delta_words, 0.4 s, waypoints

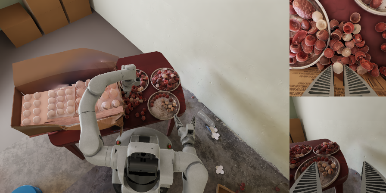R 300 1127 494, 9 35 93, 100 0 -9, 119. L -121 1249 735, -11 99 2, 27 5 -96, 27. Camera 1328, 2 87 50, 100 -2 0

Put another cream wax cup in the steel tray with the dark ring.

L right 61 up 54 near 23 tipaway 3 ccw 11 tipright 23 close 4
